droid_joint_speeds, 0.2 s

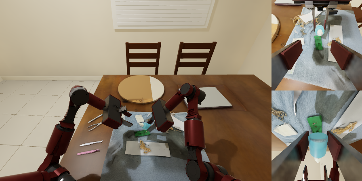R joints 142 -110 -70 -68 5 118 91, 531 -73 69, -5 53 -85, -100 -8 2, 34. L joints -118 -106 119 -104 -34 101 33, 531 36 129, 8 -70 -71, -99 -11 0, 58. Torso joints 502. Base. Camera 91 0 662, 79 0 -61, -1 -100 -1

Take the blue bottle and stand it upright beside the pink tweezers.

[0.10, -0.25, 0.47, 0.62, 0.56, -0.52, -0.12, 1.00, 0.00, 0.00, 0.00, 0.00, 0.00, 0.00, 0.00, 0.37, 0.000, 0.000, 0.000, 0.00]
